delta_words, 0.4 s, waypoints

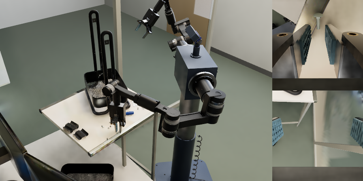R 26 890 2067, -54 84 -3, -57 -34 75, 84. L -112 1235 1363, 1 100 0, -96 0 29, 20. Camera 1251, 0 56 83, 100 0 0

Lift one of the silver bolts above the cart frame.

R right 0 tipaway 0 L right 0 tipaway 0 close 20
